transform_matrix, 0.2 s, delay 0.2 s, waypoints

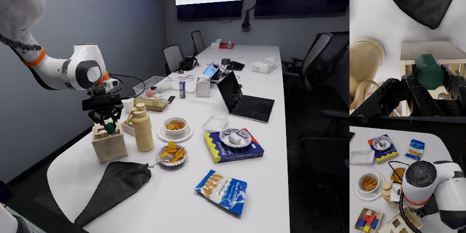R 469 148 203, 2 2 -100, -69 72 1, 37. Camera 22 -399 620, 77 38 -52, 41 -91 -6
matrix: -0.725 -0.689 0.016 0.469 -0.688 0.725 0.024 0.148 -0.028 0.007 -1.000 0.203; gripper: 0.037

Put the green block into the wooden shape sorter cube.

matrix: -0.727 -0.686 -0.005 0.478 -0.686 0.727 -0.005 0.181 0.007 0.000 -1.000 0.201; gripper: 0.000
